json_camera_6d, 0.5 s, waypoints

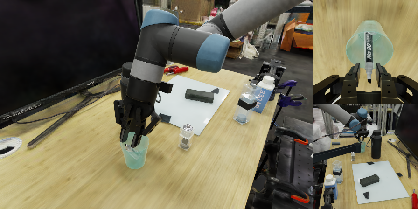R -68 85 478, -27 94 22, 87 33 -36, 26. Camera 450, 4 -83 -56
{"arm": {"position": [-0.068, 0.085, 0.478], "rotation": [0.413, -0.098, 0.905, 0.871, 0.333, -0.362], "gripper": 0.026}}

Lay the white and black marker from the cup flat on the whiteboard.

{"arm": {"position": [-0.068, 0.094, 0.479], "rotation": [0.415, -0.096, 0.905, 0.871, 0.330, -0.365], "gripper": 0.026}}
